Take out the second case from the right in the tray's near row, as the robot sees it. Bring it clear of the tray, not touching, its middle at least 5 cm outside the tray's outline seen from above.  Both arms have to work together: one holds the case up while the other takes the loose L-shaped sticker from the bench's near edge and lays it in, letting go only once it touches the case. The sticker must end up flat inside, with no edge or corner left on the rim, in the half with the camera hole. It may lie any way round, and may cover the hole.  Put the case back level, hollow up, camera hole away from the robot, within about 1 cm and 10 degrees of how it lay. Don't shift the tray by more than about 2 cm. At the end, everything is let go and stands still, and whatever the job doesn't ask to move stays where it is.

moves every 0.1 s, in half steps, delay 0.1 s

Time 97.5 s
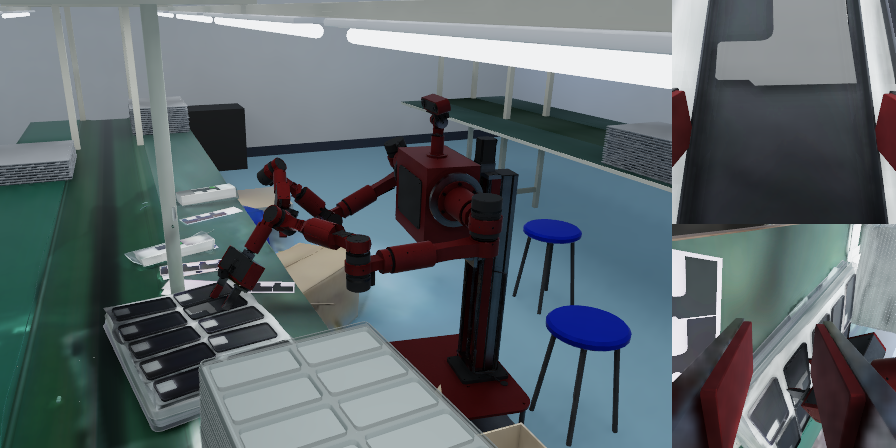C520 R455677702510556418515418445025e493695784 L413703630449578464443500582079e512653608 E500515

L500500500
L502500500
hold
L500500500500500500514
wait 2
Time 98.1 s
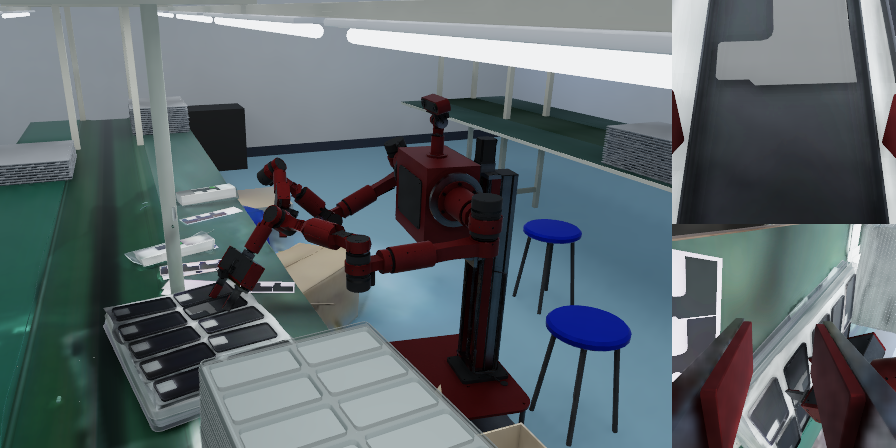C520 R455677702510556418515418445025e493695784 L413703630449578464443500582092e512653608 E500515

hold
L500496500
L500494500
L500476500
L502456500
L504430503
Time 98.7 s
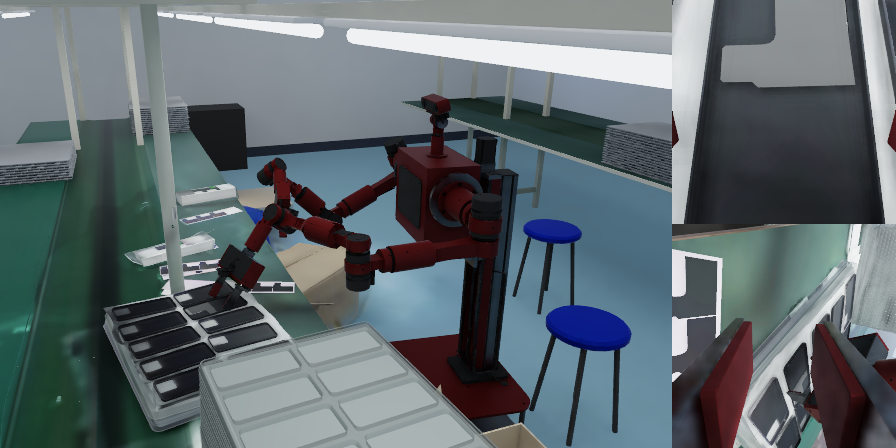C520 R455677702510556418515418445025e493695784 L413699630449578464443500582092e512650608 E500515

L507410506
L507420506
L505442505
L502470502
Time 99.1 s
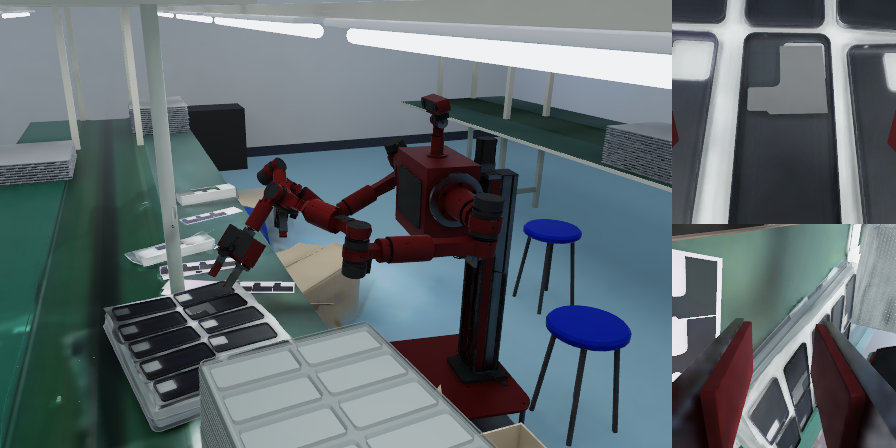C520 R455677702510556418515418445025e493695784 L415684631449578464443500582092e512643609 E500515

L500490500
hold
hold
hold
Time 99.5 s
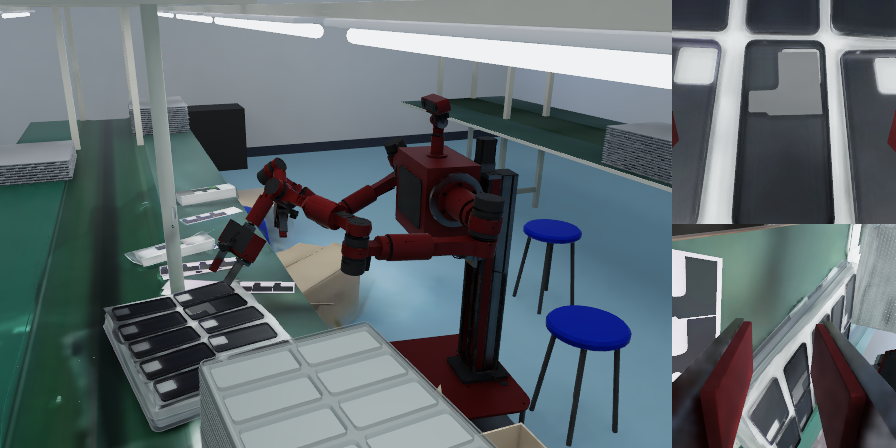C520 R455677702510556418515418445025e493695784 L415682631449578464443500582092e511642609 E500515

hold
hold
hold
hold
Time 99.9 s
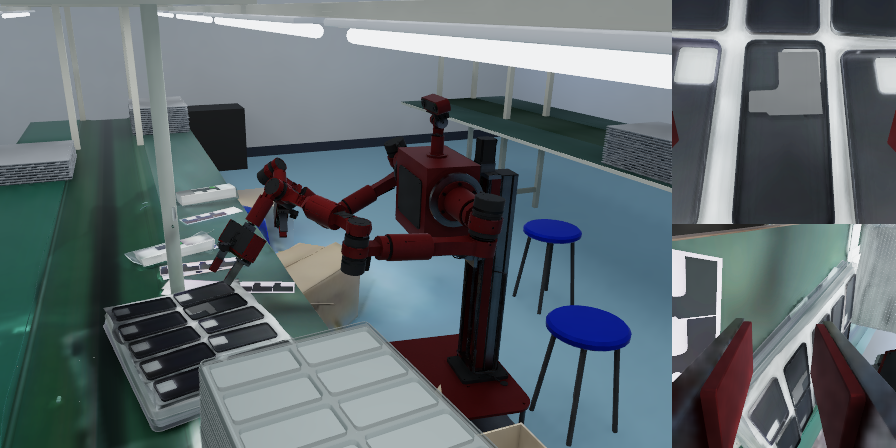C520 R455677702510556418515418445025e493695784 L415682631449578464443500582092e511642609 E500515

hold
hold
hold
hold
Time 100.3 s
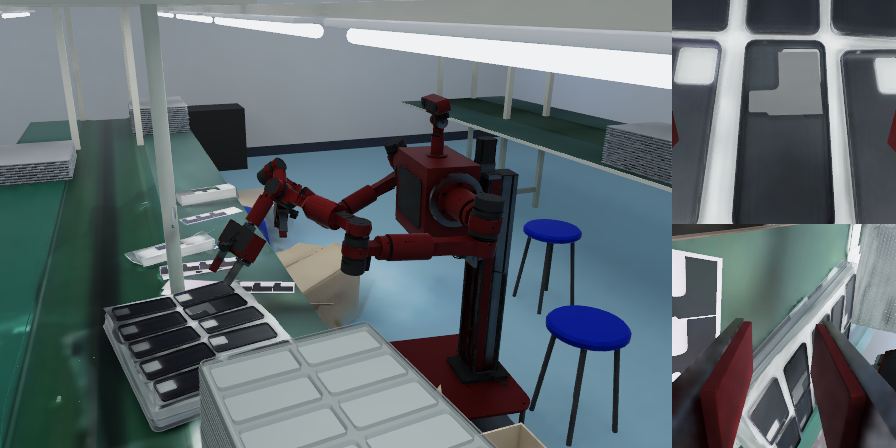C520 R455677702510556418515418445025e493695784 L415682631449578464443500582092e511642609 E500515

hold
hold
hold
hold
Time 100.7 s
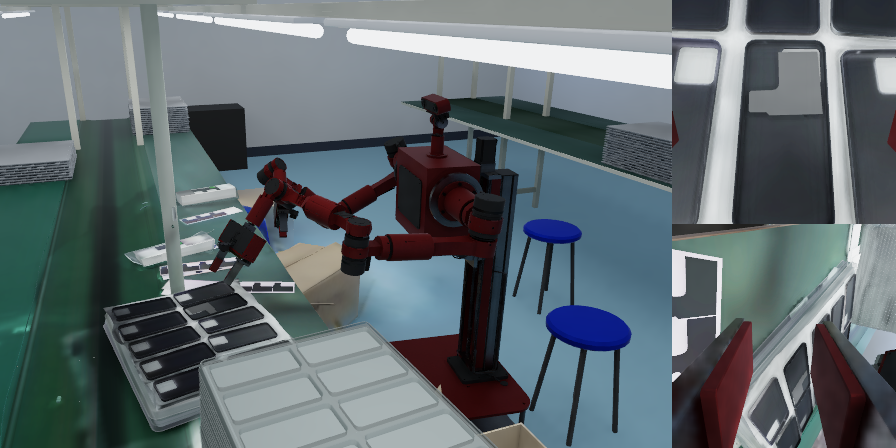C520 R455677702510556418515418445025e493695784 L415682631449578464443500582092e511642609 E500515

done
